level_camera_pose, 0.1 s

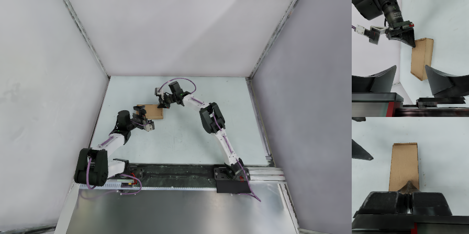R -128 915 614, -90 44 0, 0 0 100, 0. L -200 853 520, 62 37 69, 7 85 -52, 88. Camera 985, -1 87 50, 100 1 0
R468729403410544500500500600000 L450713380562537569507585448088

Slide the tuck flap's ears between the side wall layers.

R469722402412548497500505600000 L440712377555520581547573450088
